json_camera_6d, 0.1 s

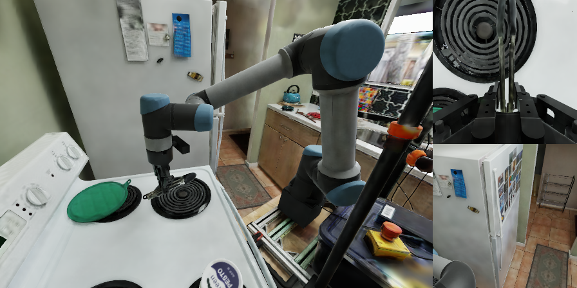R -178 144 585, -5 89 44, 61 38 -70, 19. Camera 531, 6 -89 -45
{"arm": {"position": [-0.178, 0.144, 0.585], "rotation": [0.793, -0.234, 0.563, 0.607, 0.381, -0.697], "gripper": 0.019}}

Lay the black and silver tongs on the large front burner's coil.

{"arm": {"position": [-0.178, 0.144, 0.588], "rotation": [0.792, -0.234, 0.564, 0.608, 0.382, -0.696], "gripper": 0.000}}
